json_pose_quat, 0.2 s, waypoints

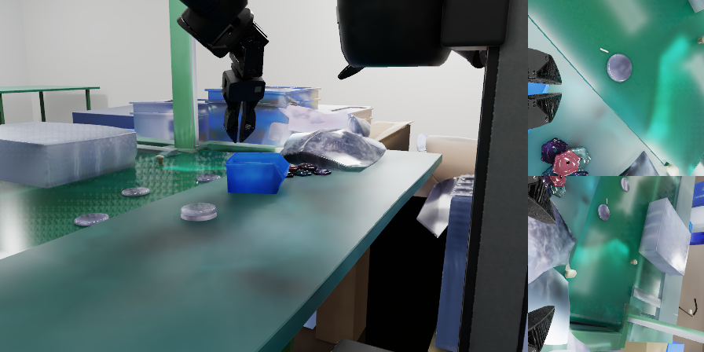R 268 -455 227, 76 29 -58, 36 -93 1, 92. L 371 -82 100, 31 -35 -89, -68 -73 5, 8. Camera -196 867 257, 45 -86 -22, -88 -47 0
{"right": {"position": [0.268, -0.455, 0.227], "rotation": [0.079, -0.874, -0.165, -0.451], "gripper": 0.092}, "left": {"position": [0.371, -0.082, 0.100], "rotation": [0.109, 0.906, -0.349, 0.213], "gripper": 0.008}}

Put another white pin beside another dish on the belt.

{"left": {"position": [0.329, -0.052, 0.109], "rotation": [0.074, 0.922, -0.339, 0.173], "gripper": 0.007}}
